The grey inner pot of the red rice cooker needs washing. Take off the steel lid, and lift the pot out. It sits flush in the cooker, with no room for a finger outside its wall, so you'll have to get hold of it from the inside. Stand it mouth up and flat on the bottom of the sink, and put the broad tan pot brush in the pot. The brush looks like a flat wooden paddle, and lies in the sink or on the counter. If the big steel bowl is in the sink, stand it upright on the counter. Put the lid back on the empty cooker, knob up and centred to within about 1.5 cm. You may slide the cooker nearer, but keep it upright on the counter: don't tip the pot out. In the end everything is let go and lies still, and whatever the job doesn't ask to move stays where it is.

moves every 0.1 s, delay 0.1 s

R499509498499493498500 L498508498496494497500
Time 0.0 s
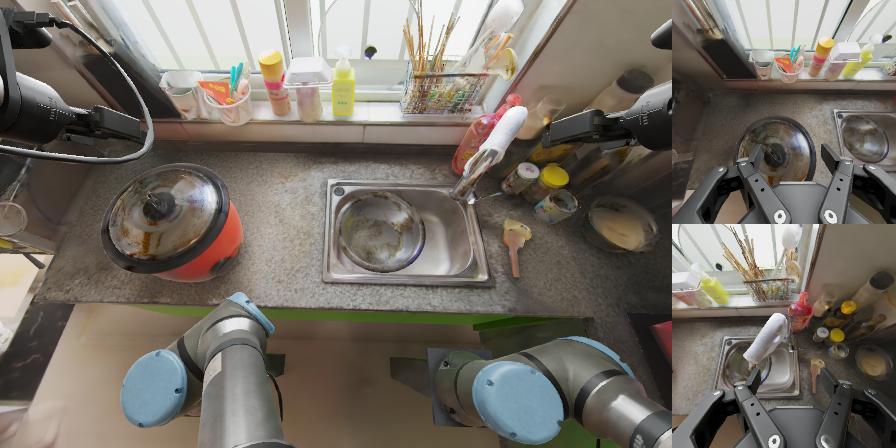C565 R593587323500587549600502497088 L411587328503588548600498498088

R499518495499486495500 L495516496492489495500
R498535491498474492500 L492526494486481492500
R498544488498467490500 L490529493484479492500
R497551487499462489493 L490532493483476492500
R497550486500461489493 L490532492484476494500
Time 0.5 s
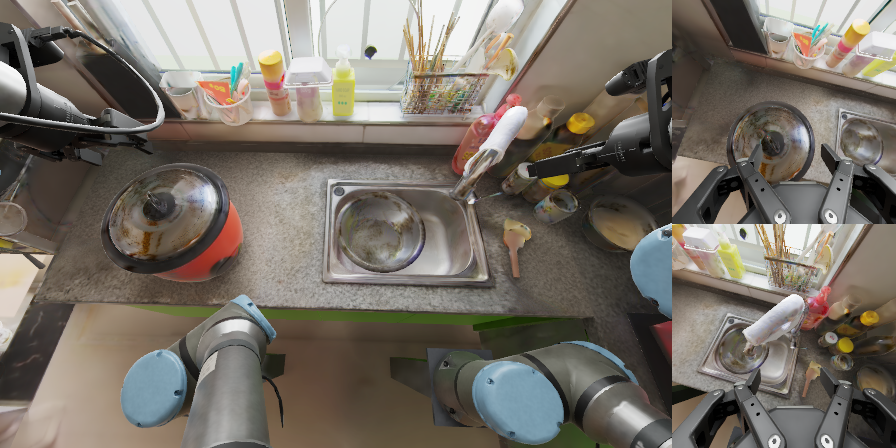C565 R593602319492589545593490536087 L407598325502595530596490526088

R497550487501461489491 L490532492484475495500
R497550486501461490500 L490532492484475496500
R496551487503461490495 L491533493483474497500
R496550487504461491500 L492532494483474499500
R495549490505461492495 L494532496489483500500
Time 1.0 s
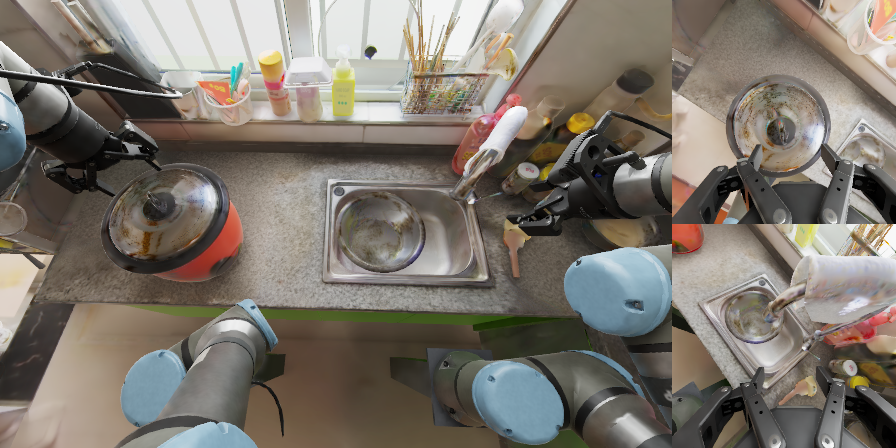C565 R591625313481590539552475582076 L403613322500600505577497564088

R495548491505461492500 L495531497495491500500
R493547494506461493494 L498528498
R492547495507461493500 L498524499
R489548499508461494495 L499514500
R487549500509461495500 L499506500
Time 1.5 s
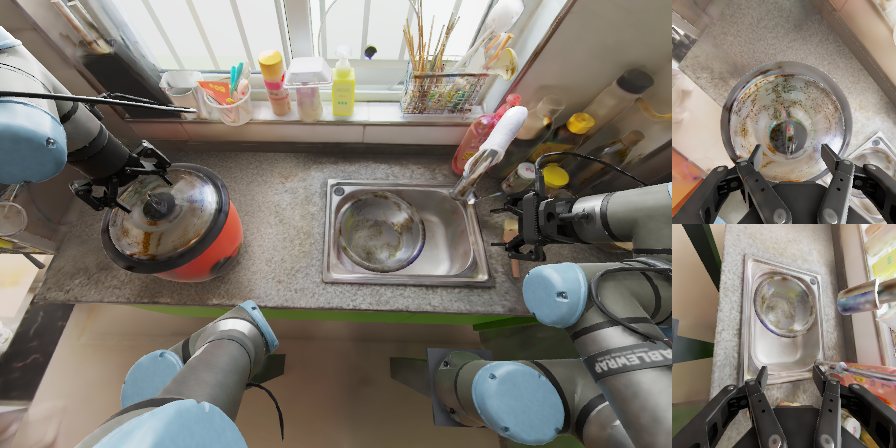C565 R587646311468589532491463593070 L402625321500600500572500570088

R485549504511462496500
R484547505511462496500
R483546508513462496495
R482545509513462497495
R481544509514463498492
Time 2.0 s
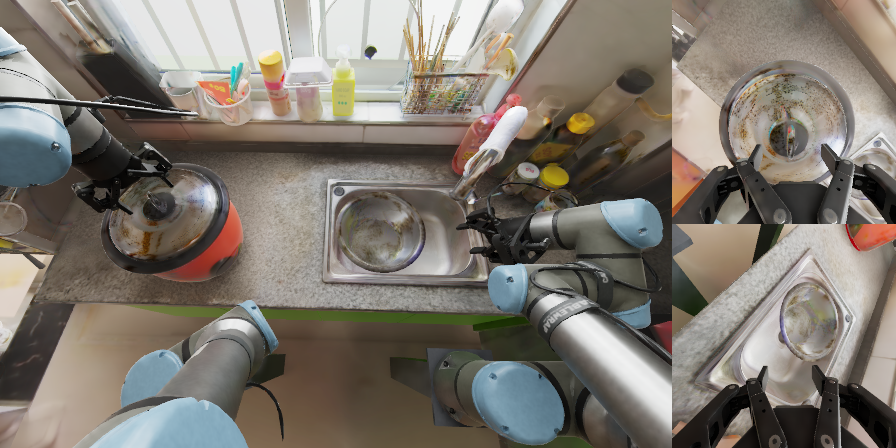C565 R580667314456586526439450562063 L402625321500600500571500570088

R480543509514464498500
R481540508509478499500
R481537508504491500500
R484529506
R487523505
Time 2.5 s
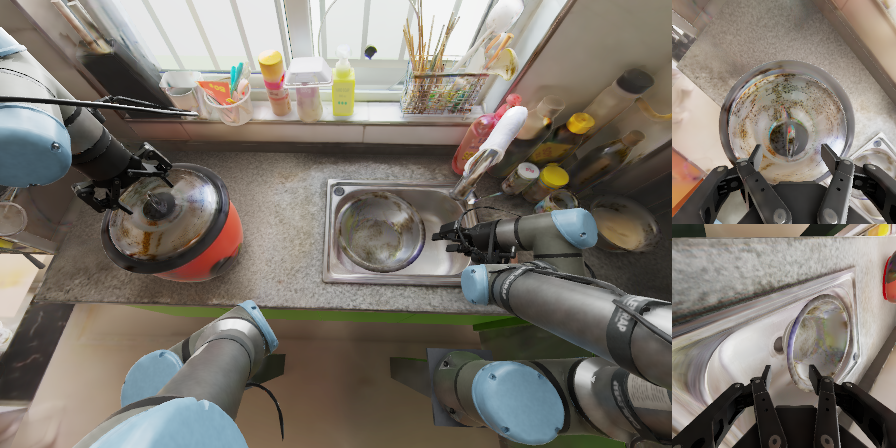C565 R572685318450584522423445534059 L402625321500600500571500570088

R494512502
R497506500
hold
hold
hold
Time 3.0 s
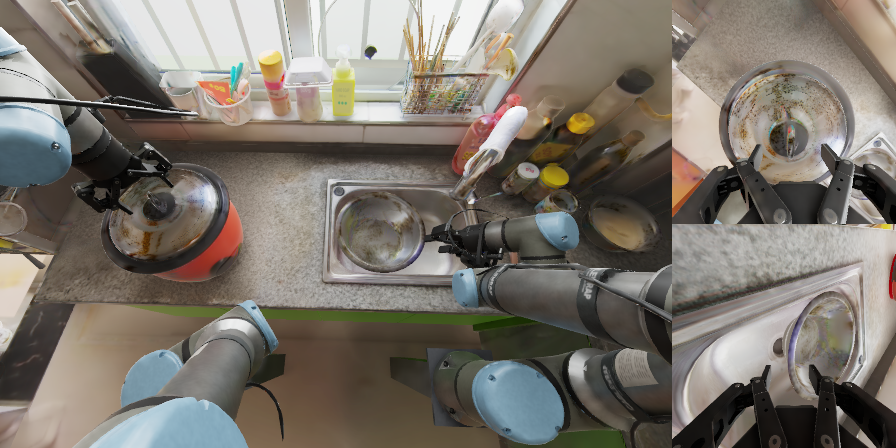C565 R570688319450584522423445534059 L402625321500600500571500570088

hold
R496506501 L501504501
R492512503 L502507501
R488519505 L502507500500500500460
R486521506 L502504499500500500460
R485523506 L501501500500500500460
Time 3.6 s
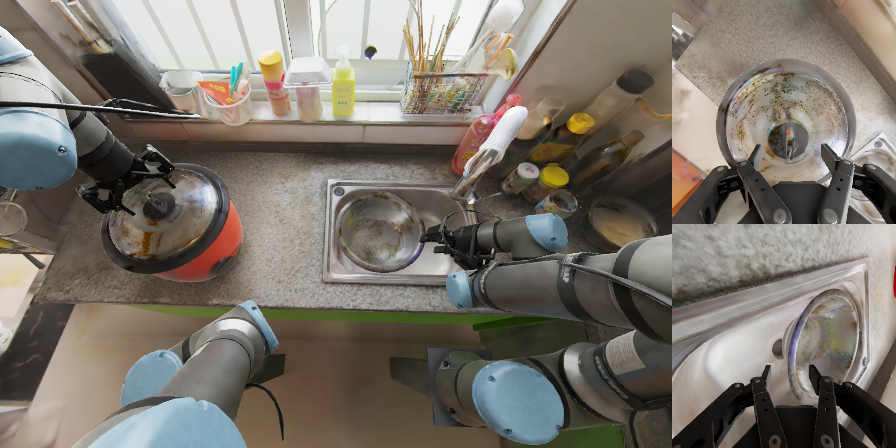C565 R566693320450584522423445534059 L402626321500600500571500570073

R485523506 L500501500500500500460
R485523506 L500500500500500500460
R485523507 L500500500500500500460
R488518505 L500500500500500500462
R491514504 L500500500500500500477
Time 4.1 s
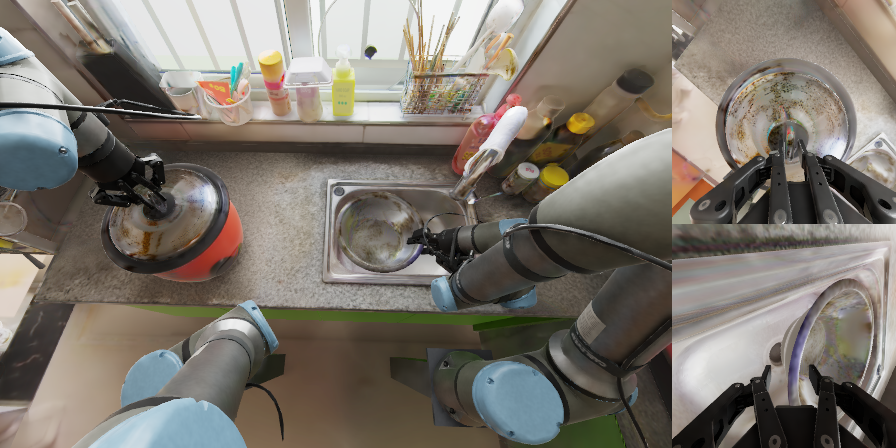C565 R559704323450584522423445534059 L402627321500600500571500570013

R495506503500500500460 L500500500500500500488
R498503502500500500460 L500500500500500500488
R500499501500500500460 L500500500500500500488
R500499501500500500460
R500499501500500500473
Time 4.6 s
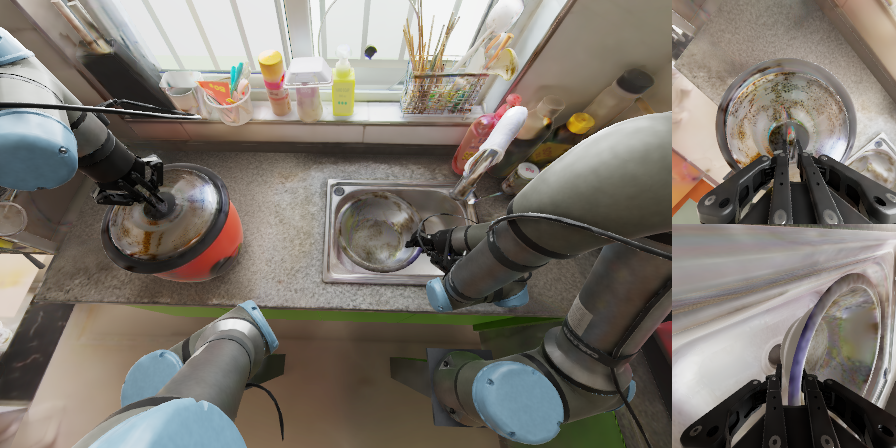C565 R558705324450584522423445534019 L402627321500600500571500570013

R501501500500500499481
R501500500500500500481
R501500501500500500481
hold
hold
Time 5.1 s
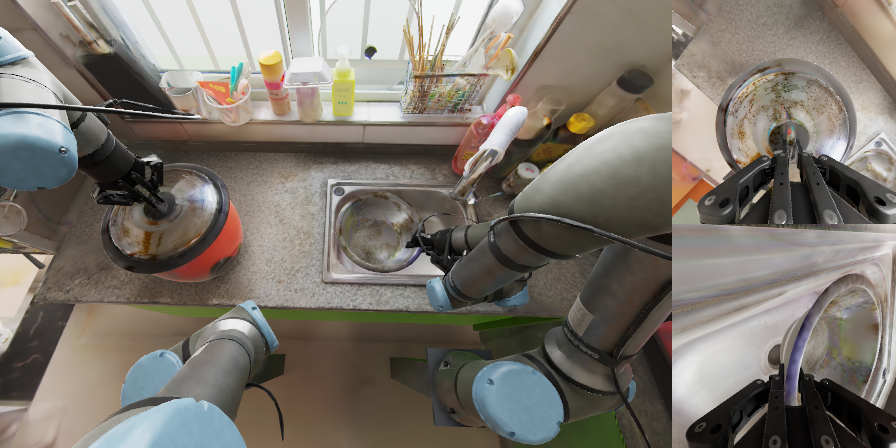C565 R558705323450584521423445534019 L402627321500600500571500570013

hold
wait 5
R500490501502500502490 L500490500
R499481501503500504490 L499479501
R497469500503502505490 L486469510
R496465499502505505490 L473468518
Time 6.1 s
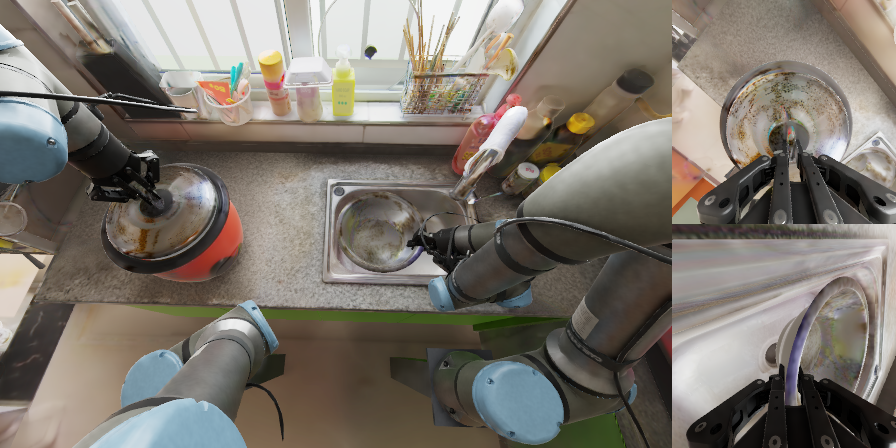C565 R558700324447582524425442533019 L401620322500600500571500570013

R493459498502509503490 L457481528
R491457497501512502490 L451493532
R489455497501513501490 L447502535
R489455497501514502490 L447501535
R484457498502515502490 L448501535
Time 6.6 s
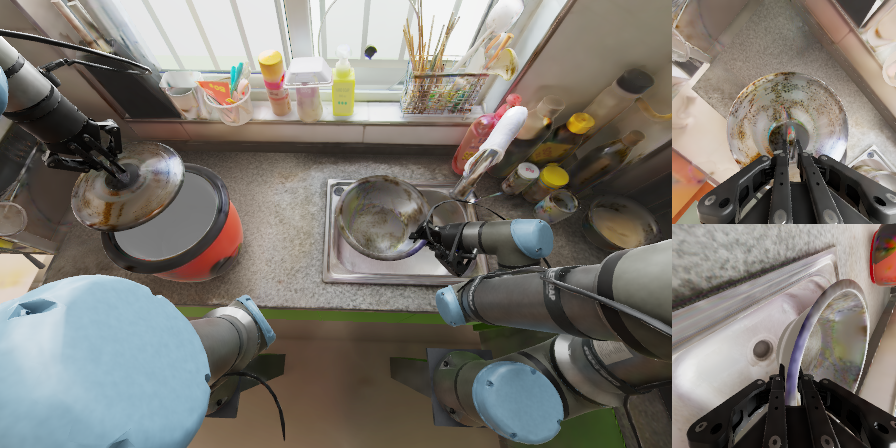C565 R555681323450579535435439545018 L380616336500600500571500570013

R479459499502516502490 L447501535
R471466501501519501490 L447501535
R467471503500522501490 L447502535
R470481503500518501490 L448505535
R477488503501513501490 L447507535
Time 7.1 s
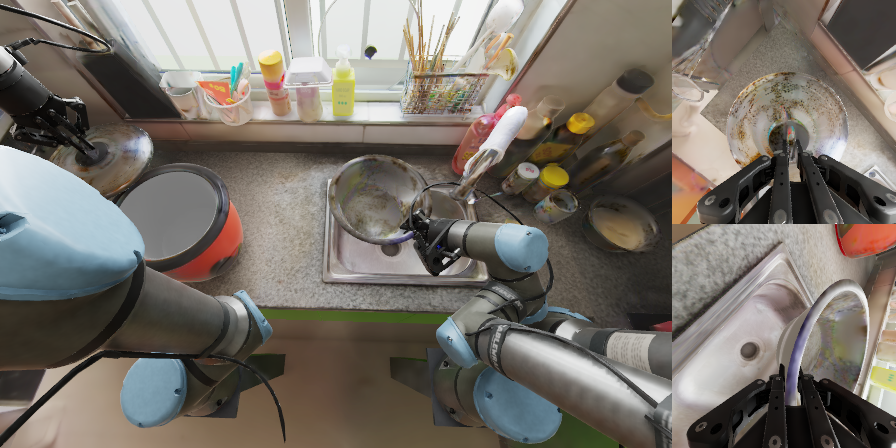C565 R543666323461578549452437561018 L357617353500600500571500570013

R489496502501506500490 L451511532
R494498501 L454512529
L468511521
L478507514
L491504506
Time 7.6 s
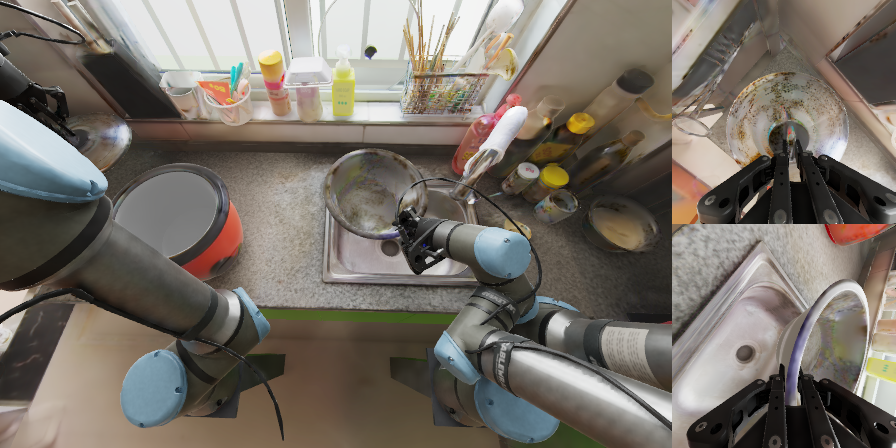C565 R540665324464578552455437563018 L339621364500600500571500570013

L495501502
hold
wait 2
R492500503 L500510501
R484500506499499500490 L500520501
R465499512 L502542502
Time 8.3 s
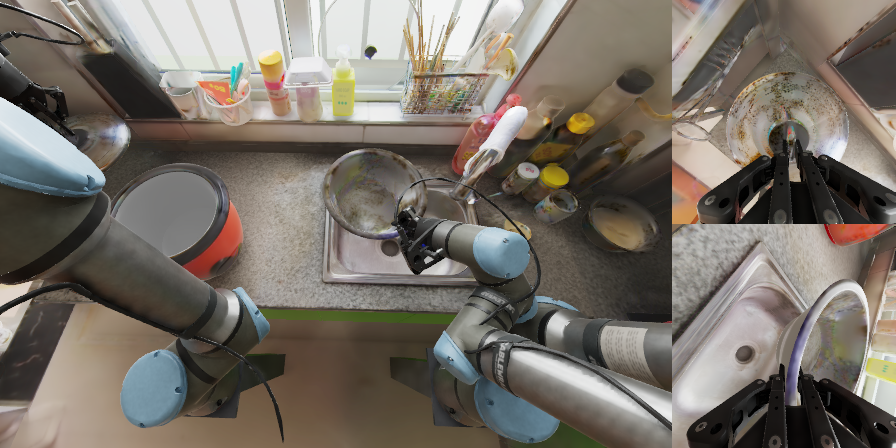C565 R537665325464578552455437563018 L338624365500600500571500570013

R454499516499498499490 L504555503
R444499519 L505566503
R444499521499498499490 L505566503
R442499521 L505567503
R442500521499498499490 L505567504
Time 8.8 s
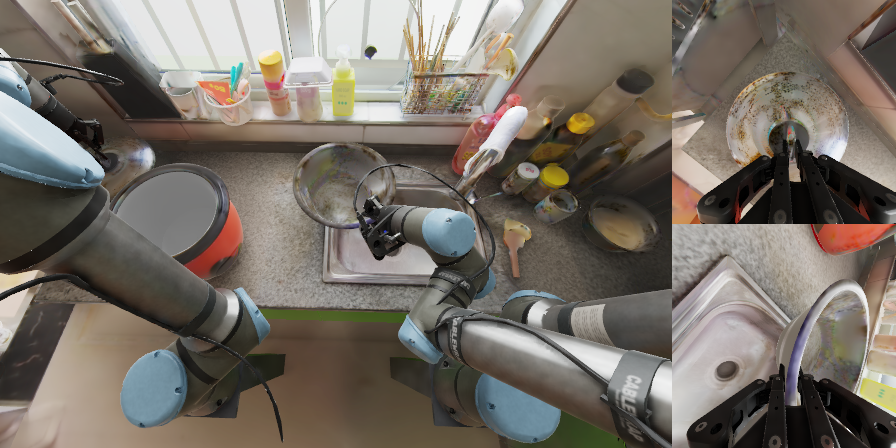C565 R514665333463579549453439563018 L340651366500600500571500570013

R442500520499498498490 L504560503
R442500521 L504552502
R444500520499499499490 L503536501
R447501519499499499490 L502526501
R462506514 L501518501
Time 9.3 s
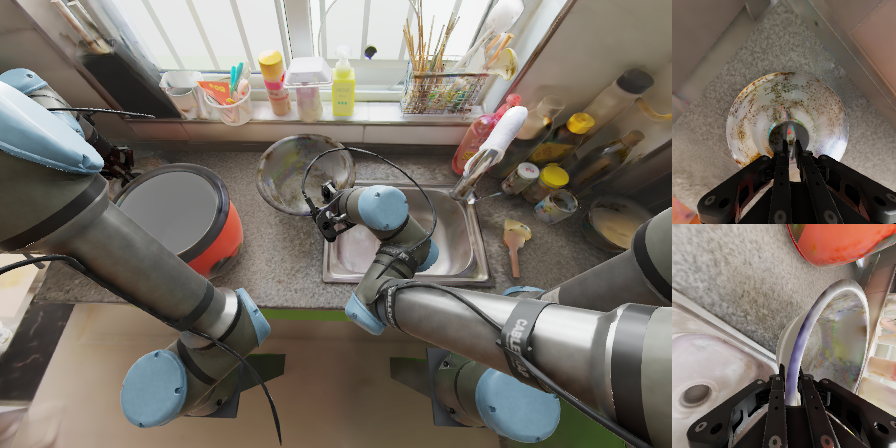C565 R489665342464580547450440563018 L340672367500600500571500570013

R475510509 L502518500
R488514505 L502517500
R491513503 L502517500
R496513502 L501511500
R498513501 L502506499
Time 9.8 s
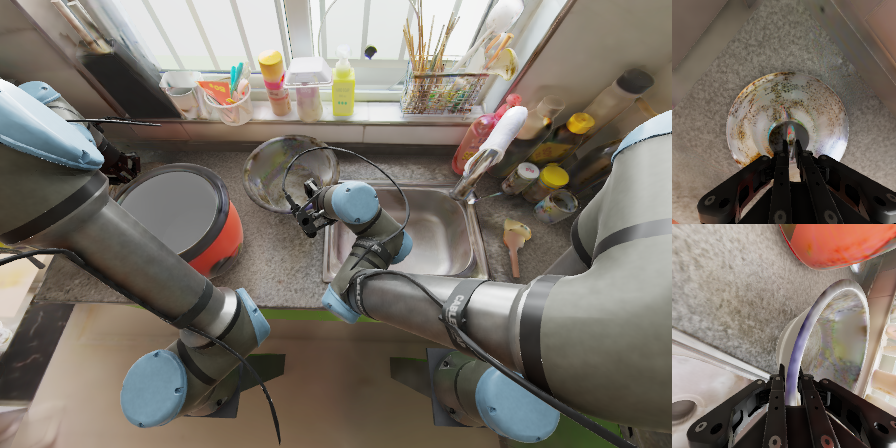C565 R482670345464581547449441563018 L341679368500600500571500570013

R500508501 L501501500
R500504500
hold
hold
hold
R500500500500499500534 L501501500500500500528
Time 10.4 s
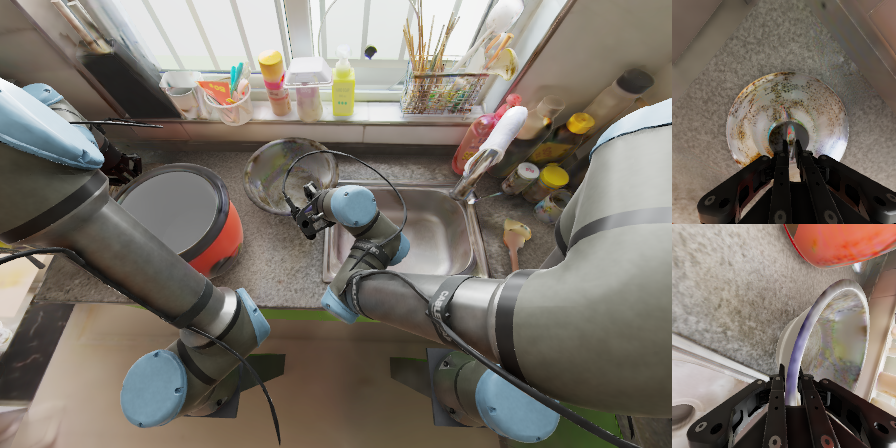C565 R481673345464581547449441563018 L341679368500600500571500570013

R500499500500499500534 L501500500500500500528
R500499500500499500534 L500500500500500500528
R500499500500500500523 L500500499500500500519
R504492496500500500513 L500490499500501500508
R508484491 L500481500500502500500
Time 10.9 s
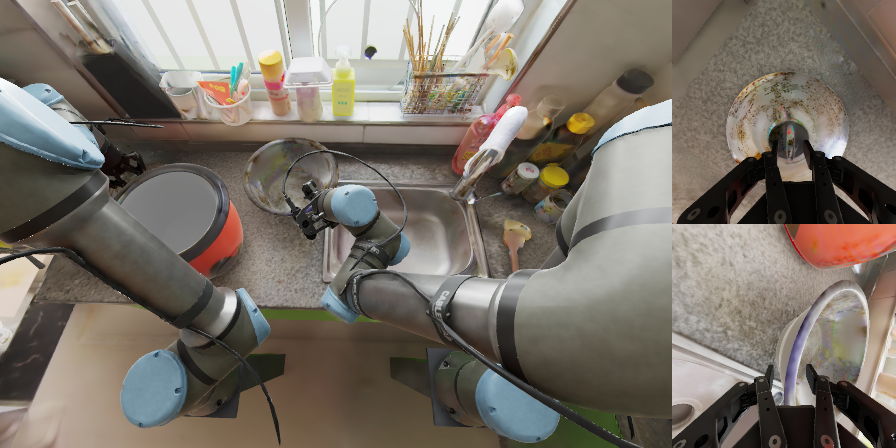C565 R482672345464581547449441563052 L341679367500600500572500570041

R513469483500500500507 L500460500500504499500
R515460477500500500505 L499448501500506499500
R507461480494507502508 L499437501501507499505
R497469485488514504500 L499436500501507499505
R483477493482523507507 L501434497501507499508
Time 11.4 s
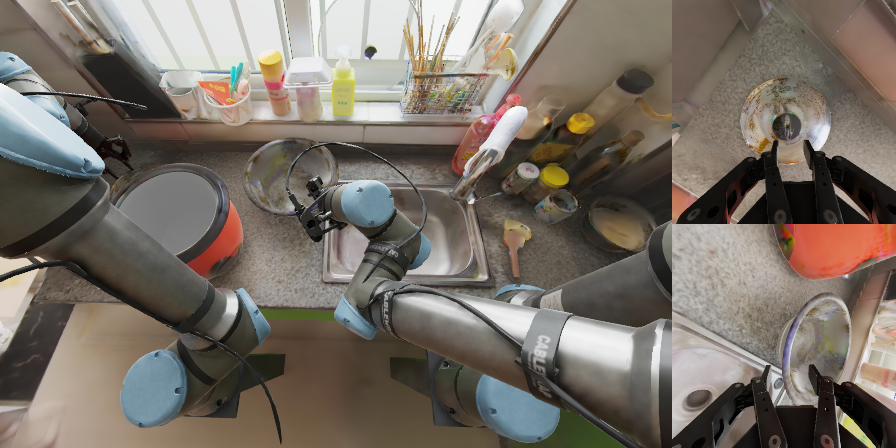C565 R485657337466583544456444570062 L341657368502600500577498563046

R477478495480527508500 L502435494501508499500
R471480498479530507507 L508440483501509499507
R471482498479531506500 L514445473501510499500
R471483499479531505507 L522460460501509499506
R471483498480532504500 L527472452501509499500
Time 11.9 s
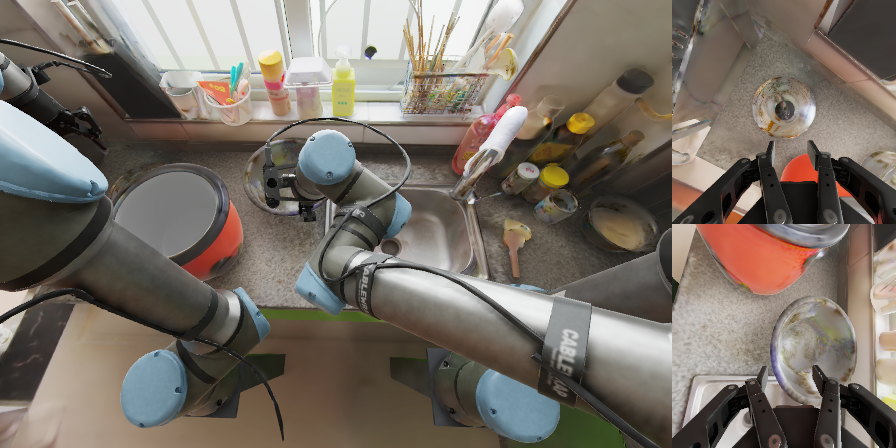C565 R473647336473592530501469595069 L346631359504600501586496552053

R471482499481532503507 L530489446501508499506
R471483499481533502500 L531495445501508499500
R470483498482533501507 L531501445501507499506
R471483499482534499500 L530501445502507499500
R471483498484534497507 L530502444501507499505
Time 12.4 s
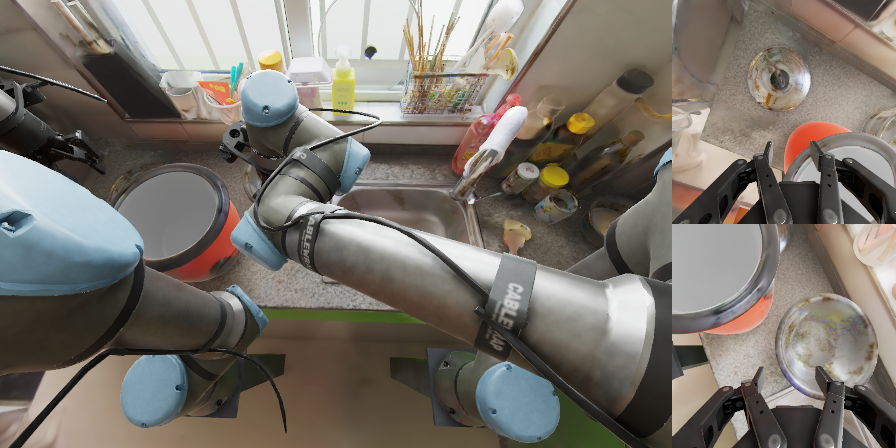C565 R460639336482597514551497586080 L360629334506600501591494541061

R471483498484534497500 L530503444501507499500
R473486497485535496506 L528506450501507499505
R473488497485535495500 L526509454501506499500
R468490495489528496500 L517515471501504499500
R462491493494520497500 L509519484
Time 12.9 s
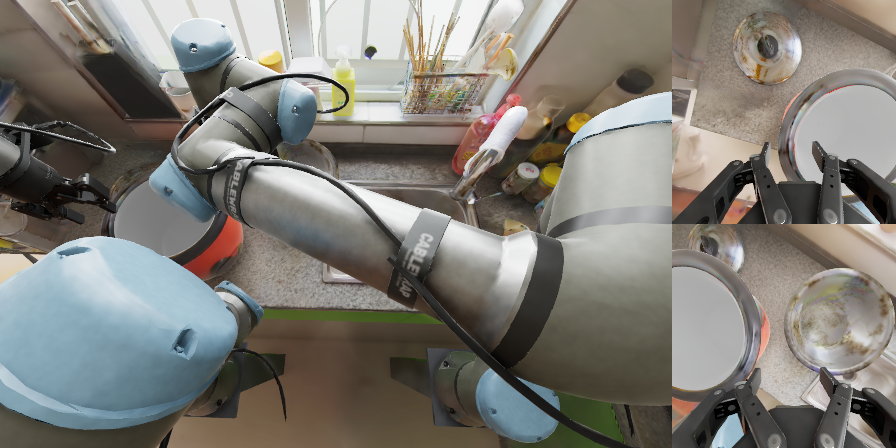C565 R447632335491600498588509547087 L372632312508600502595492531066

R459501488498514499500 L501514496
R459511487499513499500 L500506498
R472520490500508500500
R484523495500504500500
R497516499
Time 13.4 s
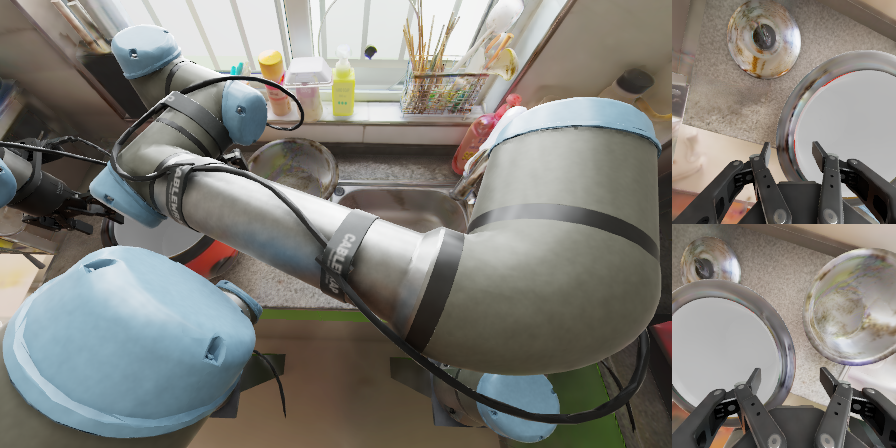C565 R432635331491600498595509531087 L372636311508600502595491531066

R499509499
R500502499
R500502499
R500502499
R500502499
R500502500
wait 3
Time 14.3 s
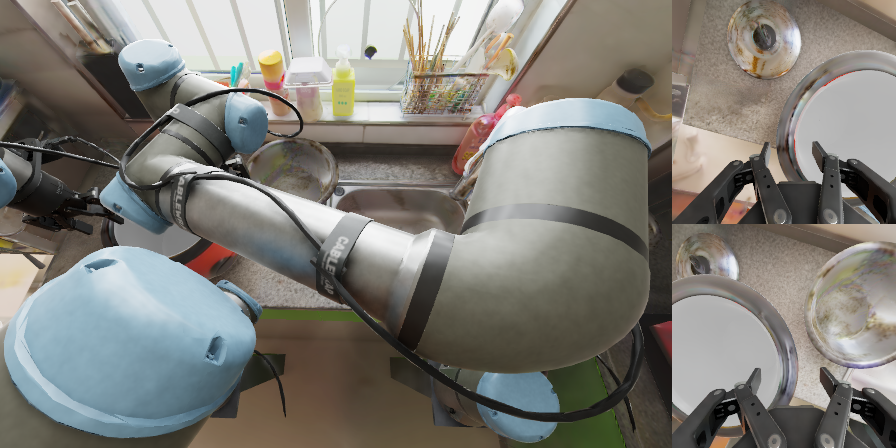C565 R432638330492600497595509531087 L372636311508600503595492531066

hold
R501509501 L500509500
R502518501 L500517500
R502526501 L500525500
R502527501 L499526500
R503523501 L497523499
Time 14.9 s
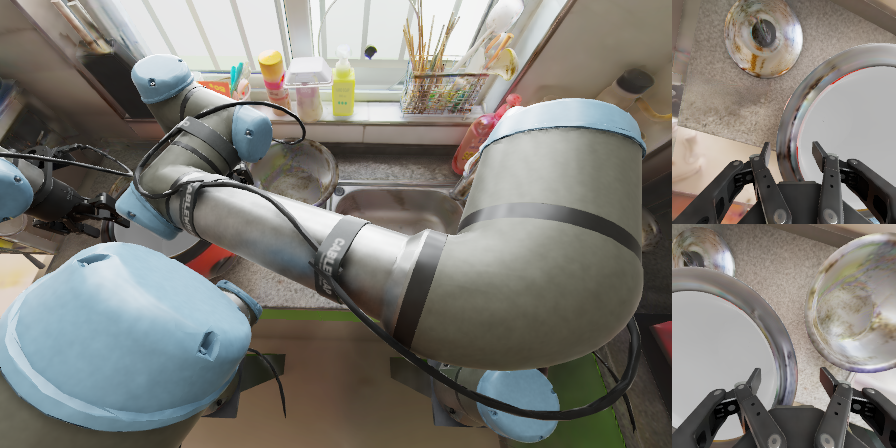C565 R433645331492600497595509531087 L372643311508600503595492531066

R505519502 L496519498
R505511502 L495511498
R506506502 L495506498
R505501502 L494501498
R506499502 L494500498
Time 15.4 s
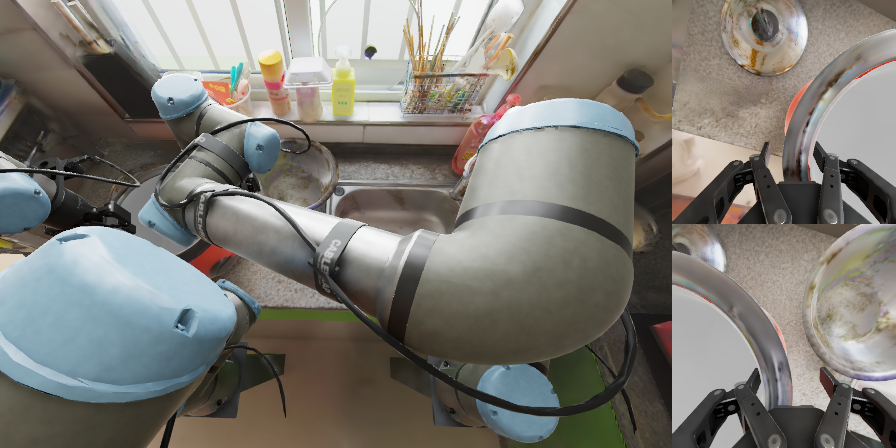C565 R435651331492600497595508531087 L370648310508600503595491531066

R503498502 L496500499
R503498502 L497499500
R503498503 L497499500
R503498503 L497499500
R503498503 L498499500
R503498503 L498499500
R503498503 L498499499
R503498502 L497499499
R503498502 L497499499
R503492503 L497493499
R503486503 L497486499
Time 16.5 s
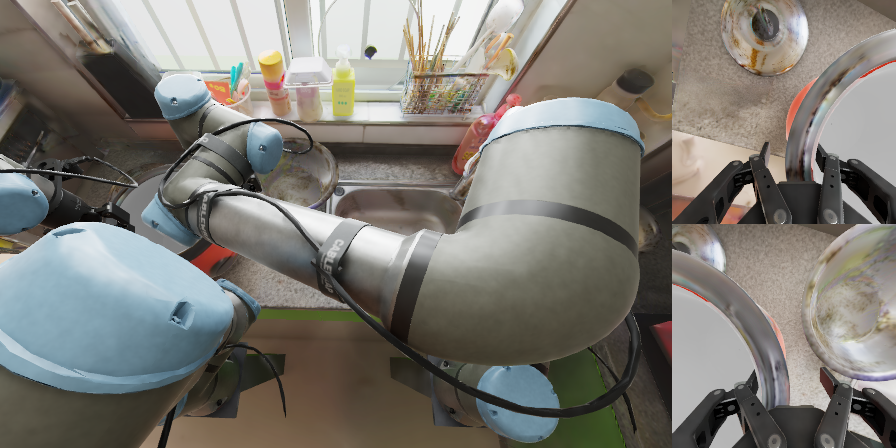C565 R435650331492600497595509531087 L370648310509600503595491531067

R503479503 L496480500
R503478503 L496479500
R503477503 L497478500
R503478503 L497477499
R503480503 L497480499
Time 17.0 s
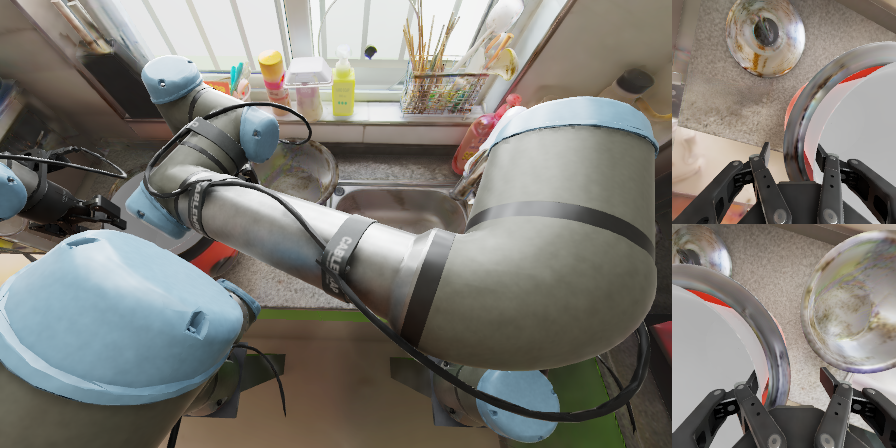C565 R435642331492600497595509531087 L370640310509600503595491531067

R503482503 L497483499
R503488503 L498489500500499501492
R503493503 L500493501500499501492
R503497503 L501496501499500501485
R503498503 L501496501499500502491
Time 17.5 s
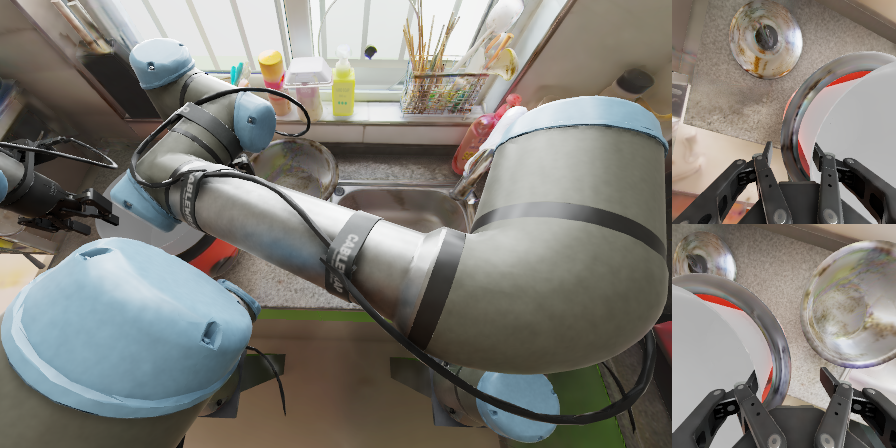C565 R435638331492600497595509531087 L370635310509600503595491531059

R503497503 L501496501499500501486
R503497503 L501496500500499501492
R503497503 L502497501500500501486
R503498503 L501496501500500502491
R503498503 L501498501500500501486
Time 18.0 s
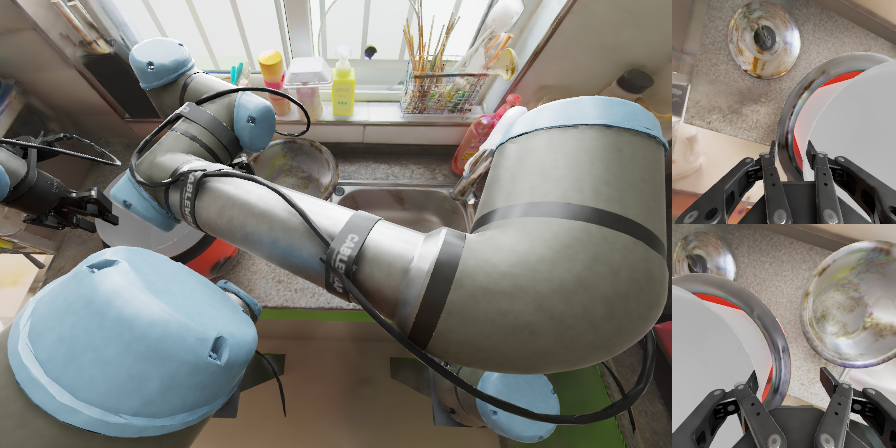C565 R435638331492600497595509531087 L373634311508600503595491531040

R503498503 L501498500500500501492
R503498503 L502498501500500501486
R504498503 L502498500499500501491
R503498503 L502498501499500501485
R503498502 L501498500499499501491
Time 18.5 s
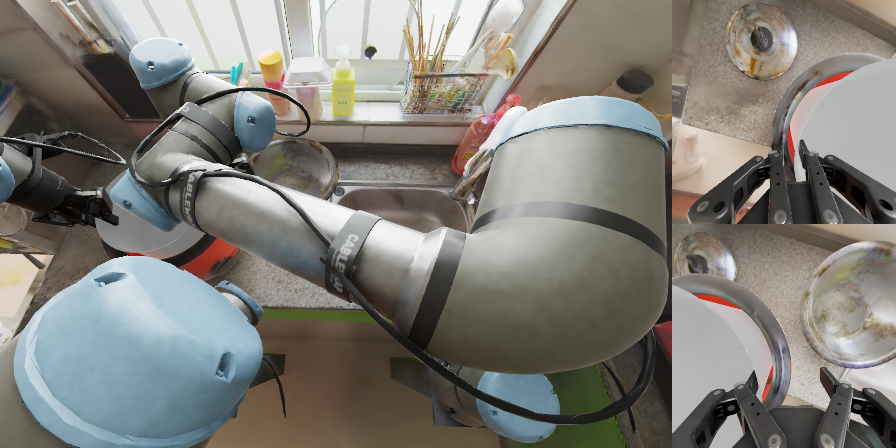C565 R435638331492600497595509531087 L374634311508600503595491531025

R503498503 L502497501500500501486
R504498502 L501497501500500501492
R504498503 L502498501500500501483
R504498503 L501498501499499501488
R503498503 L501498501500500501489
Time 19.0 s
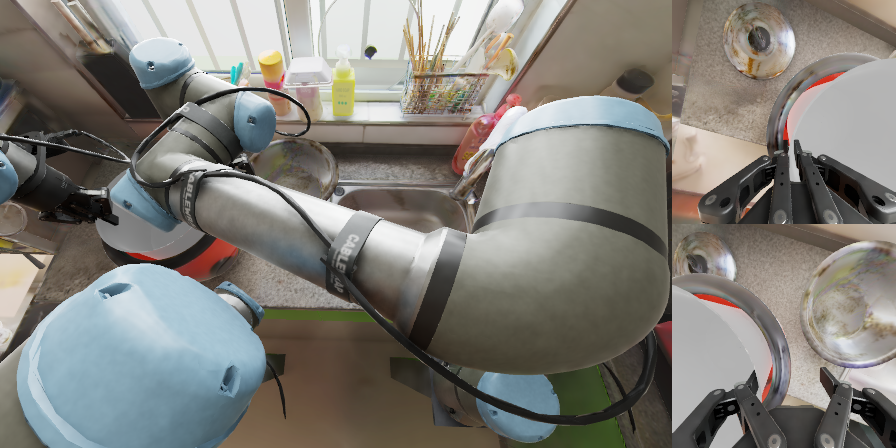C565 R435638331491600497595509531087 L377633312508600503595491531006

R503498503 L499499500500500501495
R503498503 L498499500500500500495
R502498502 L498499500500499500495
R502498502 L498499500
R502498502 L498498500
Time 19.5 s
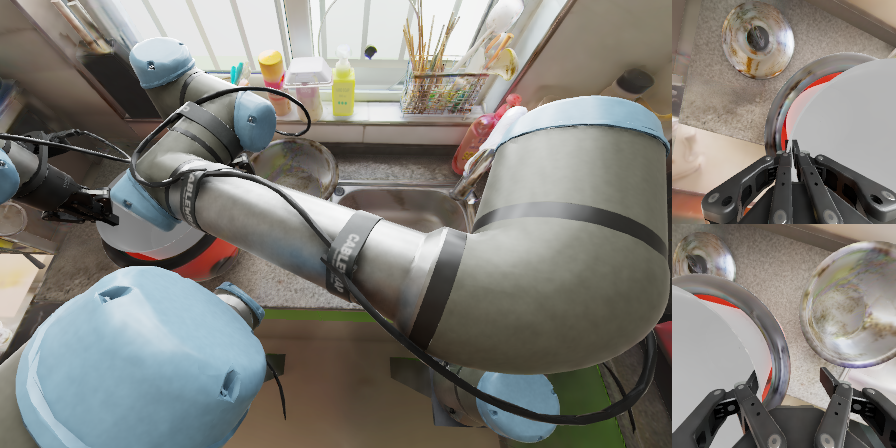C565 R435638331492600497595509531087 L377633312508600503595491531006

R502498502 L498499500
R502498502 L498499500
R502498502 L498499500
R502498502 L498499500
R496491500 L498499500
R489484498
R494463499
R503450501
R530459510
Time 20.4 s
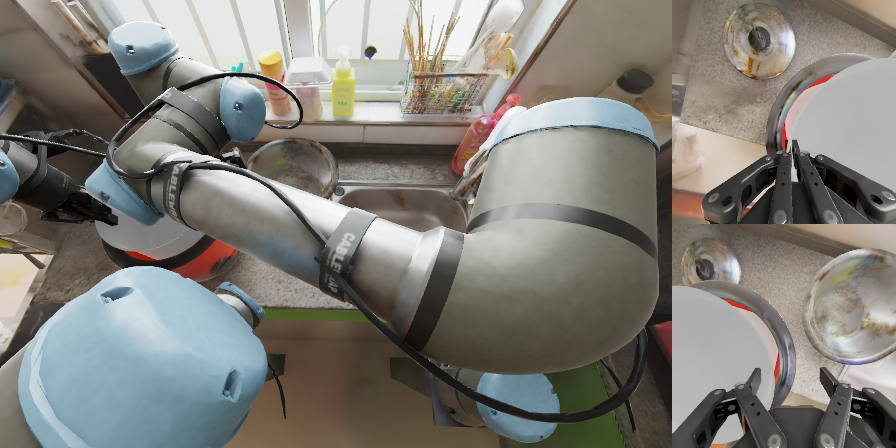C565 R434627331492600497595508531087 L376633312508600503595492531006

R549479518
R565499515500506500500 L500491500
R565503507500512500500 L500482500
R563511491499526499500 L500472500
R560516482498535499500 L501468500
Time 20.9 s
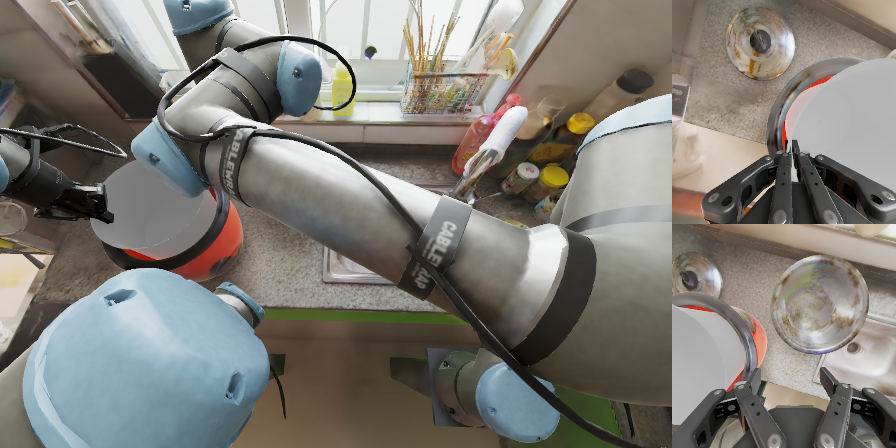C565 R460625334493600498598508517087 L376628312508600503595492532006

R557520475498542498500 L501466500
R557520475498542498500 L501466500
R557521475499541498500 L500467500
R558521475499541499500 L500466500
R557521474499541499500 L501467500
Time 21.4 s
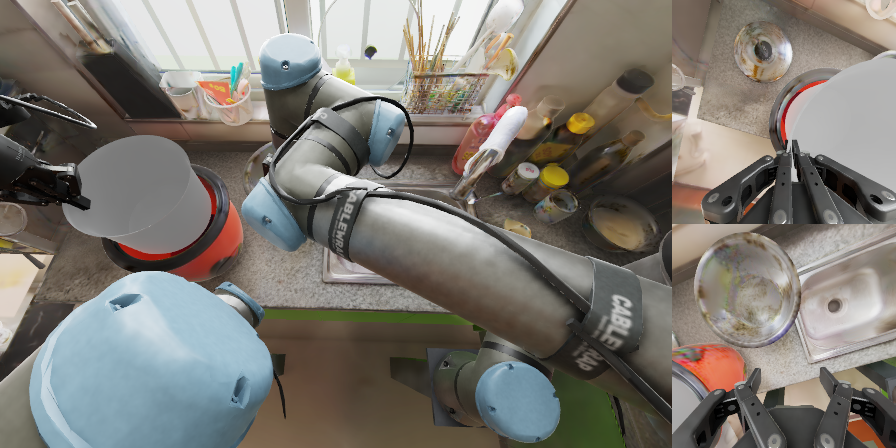C565 R486635322494600499588504453087 L376612312508600503594492532006

R557521474499542499500 L501467500
R557521474499541499500 L501474500
R557521475499541499500 L500480500
R557521474499541499500 L500491500
R557521474499542499500 L500496500
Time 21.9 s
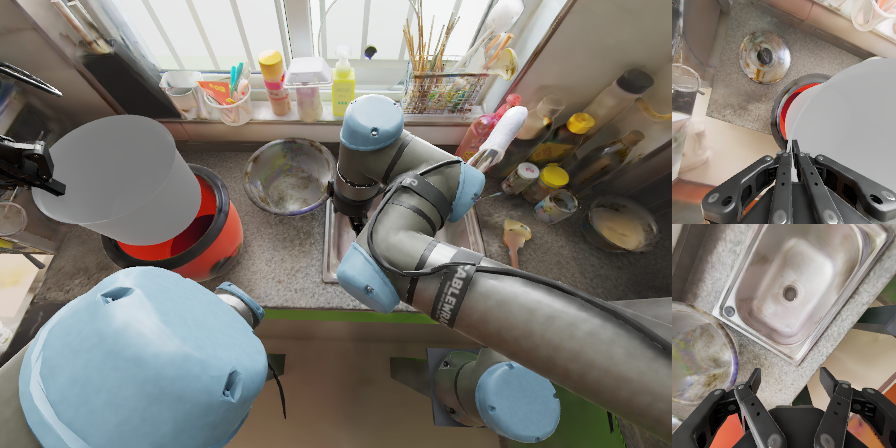C565 R511645310496600500541501409087 L376601312508600503595492532006

R558521476500542500500
R558521478500542500500
R560520482500542499500
R561519486500542499500
R564518492499538499500
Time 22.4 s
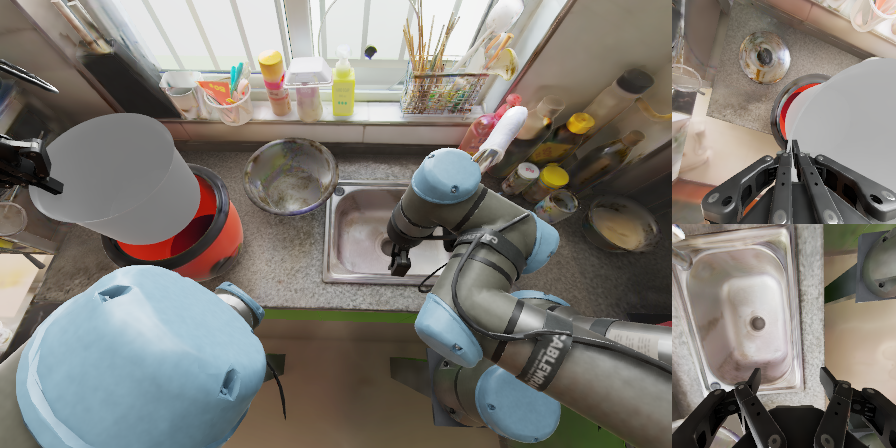C565 R538655300498600501476500403087 L376601312508600503595492532006

R565517495499533500500
R565515500499530500500
R565514503500530500500
R564513507500530500500
R565513509500530500500
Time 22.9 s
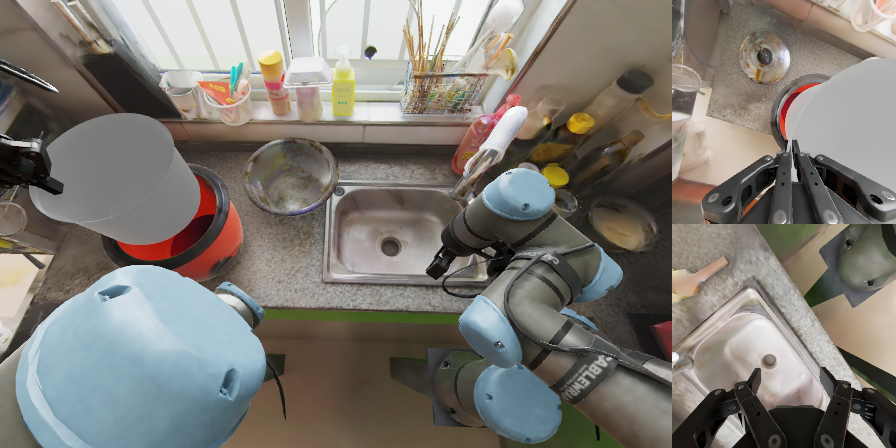C565 R568662300498600501432500427087 L376601312508600503595492532006

R565513509499530500500
R565513509499530500500
R565512509499529499500
R564511511500529499500
R565512511500529499500
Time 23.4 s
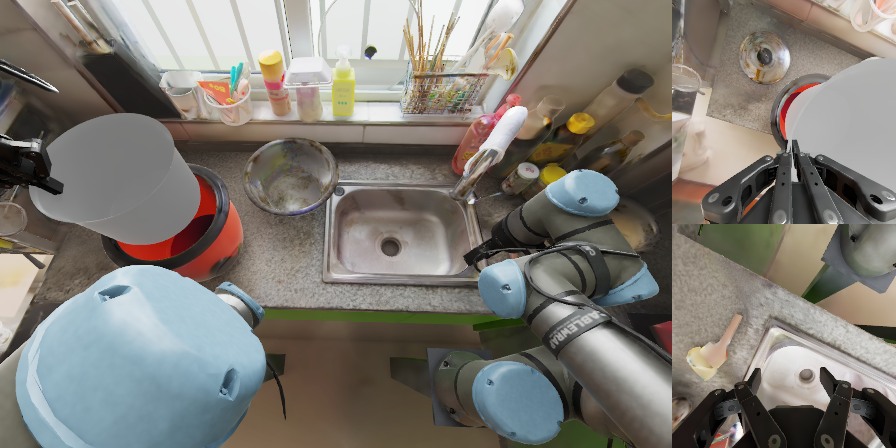C565 R597668303499600500406499466087 L376601312508600503595492532006

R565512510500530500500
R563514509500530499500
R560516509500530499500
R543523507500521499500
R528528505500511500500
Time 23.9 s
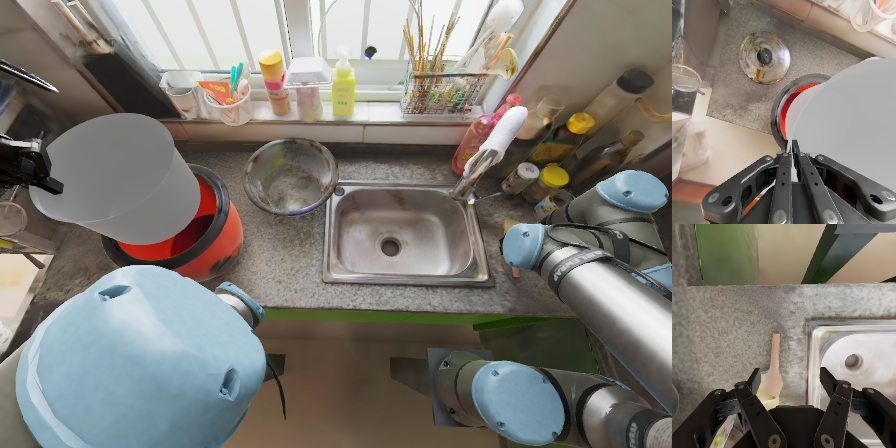C565 R625675307500600500401500511087 L376601312508600503595492532006

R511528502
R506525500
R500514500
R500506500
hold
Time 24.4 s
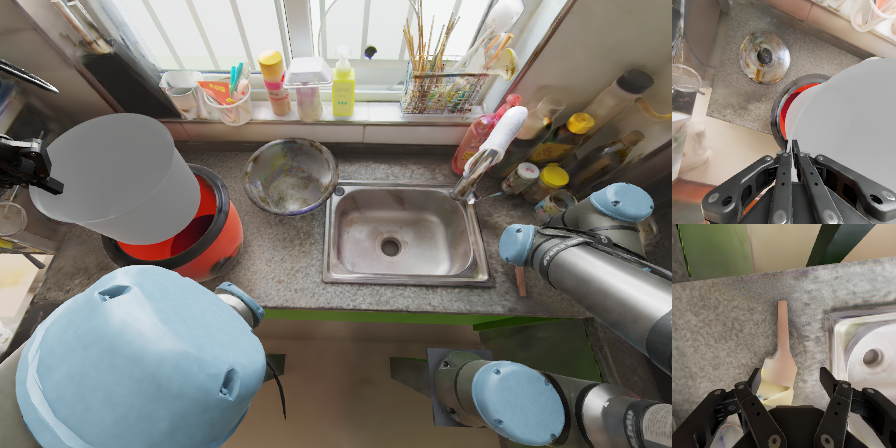C565 R627684308500600500401500513087 L376601312508600503595492532006

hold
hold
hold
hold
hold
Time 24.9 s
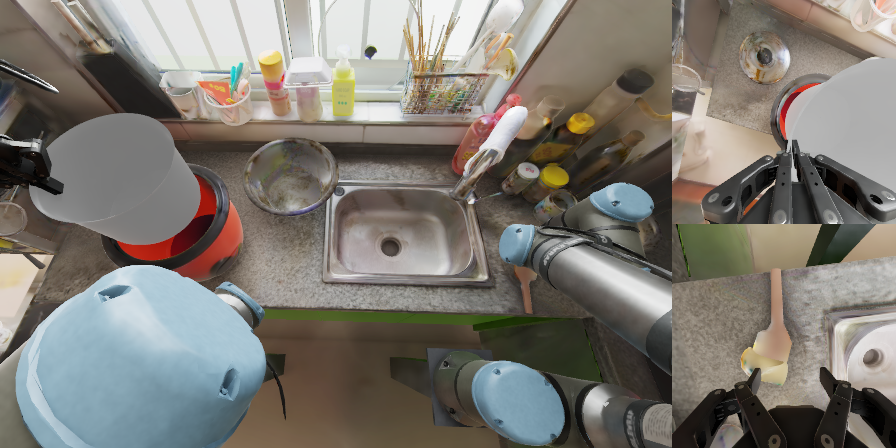C565 R627684308500600500401500513087 L376601312508600503595492532006

R501493490
R501487481
R503490460
R504498448
R505505447
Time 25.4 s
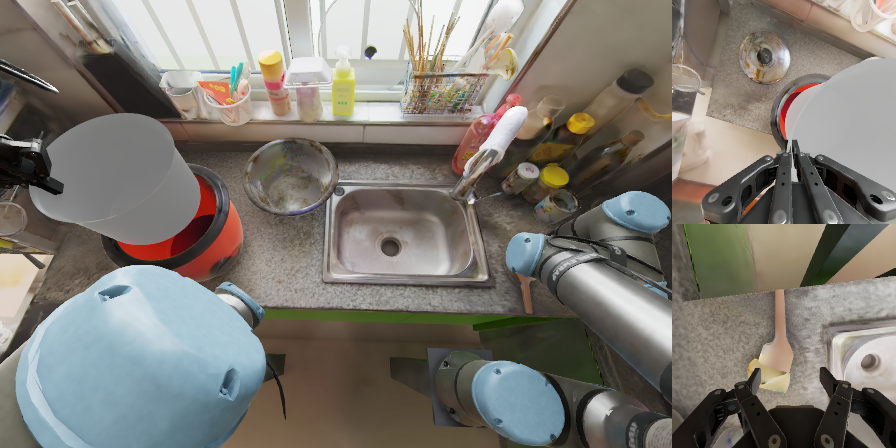C565 R628682295500600500401500513087 L376601312508600503595492532006

R503507457
R502511474
R501513485
R501514494
R500514495
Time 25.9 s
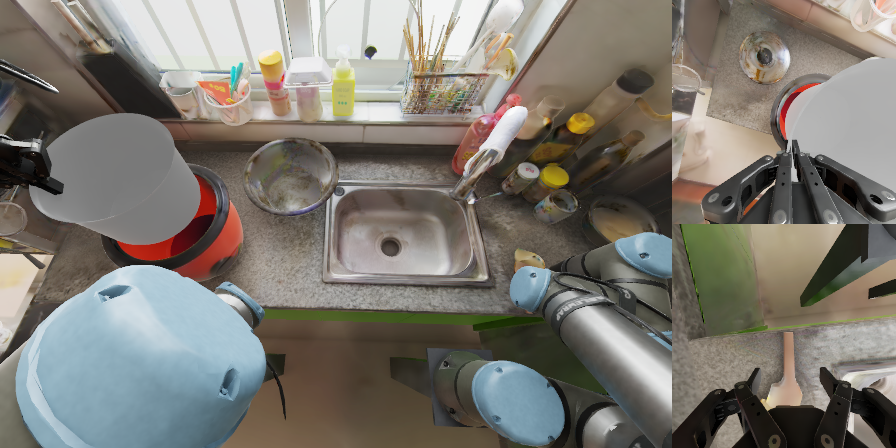C565 R629686283500600500401500513087 L376601312508600503595492532006

R500509498500501500460
R500504499500501500460
R500500500500500500460
R500500500500500500460
R500500500500500500460
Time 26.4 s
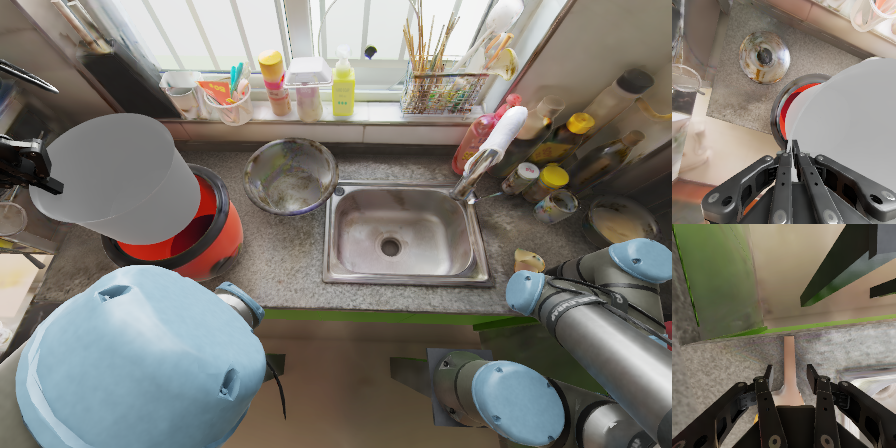C565 R629689283500600500401500513044 L376601312508600503595492532006

R500500500500500500460
R500500500500500500471
R500500500500500500482
R500500500500500500482
R500500500500500500482
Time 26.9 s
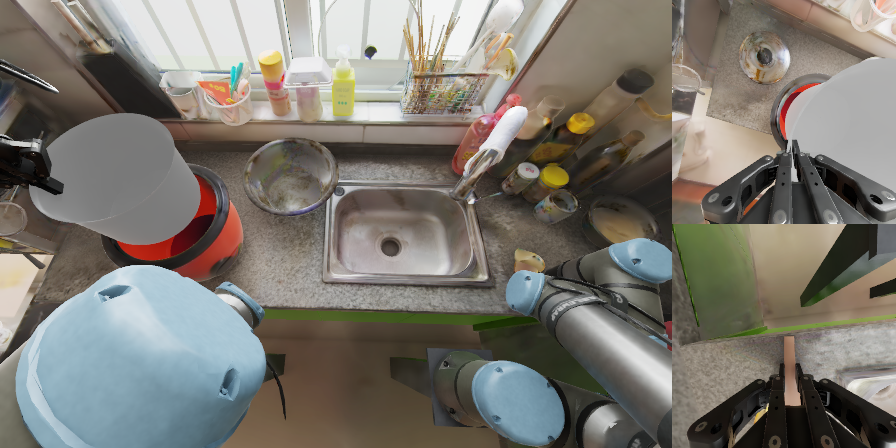C565 R629689283500600500401500513018 L376601312508600503595492532006

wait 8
R500490500 L510500501
R500480500 L520500501
R496469503500498500490 L541500502500498500495
R492467504500496500490 L554500503500497500495
R482469507501486500490 L565500504500496500495
